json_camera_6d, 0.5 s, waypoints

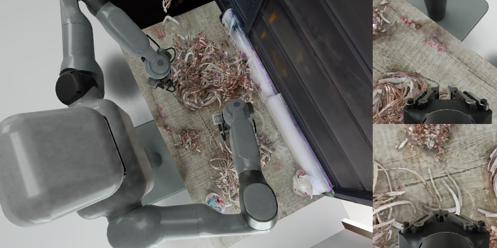R 181 7 1155, 1 17 99, -25 -95 16, 2. L -103 -175 1130, 0 16 99, -89 -45 7, 20. Camera 1220, 0 -16 -99
{"right": {"position": [0.181, 0.007, 1.155], "rotation": [-0.968, 0.246, -0.037, -0.249, -0.954, 0.164], "gripper": 0.002}, "left": {"position": [-0.103, -0.175, 1.130], "rotation": [-0.458, 0.878, -0.142, -0.889, -0.452, 0.074], "gripper": 0.020}}

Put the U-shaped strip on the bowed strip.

{"right": {"position": [0.214, -0.034, 1.207], "rotation": [-0.999, -0.033, 0.009, 0.034, -0.986, 0.163], "gripper": 0.000}, "left": {"position": [-0.103, -0.175, 1.130], "rotation": [-0.457, 0.878, -0.141, -0.890, -0.451, 0.074], "gripper": 0.020}}
